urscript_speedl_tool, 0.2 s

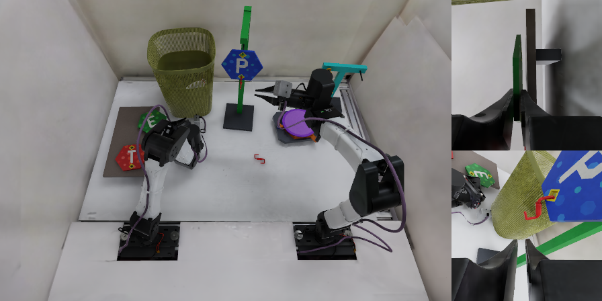R 108 631 579, -96 5 27, 18 -64 75, 11. L -260 875 629, -67 2 74, 1 100 -1, 6. Camera 943, 0 87 50, 100 0 0

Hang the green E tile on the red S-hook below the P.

speedl(in_tool([0.010, -0.047, -0.002, -0.27, -0.40, 0.52]), a=5) # right
rq_move(224) # right
speedl(in_tool([-0.004, -0.061, 0.005, 0.01, 0.00, -0.01]), a=5) # left
rq_move(255) # left
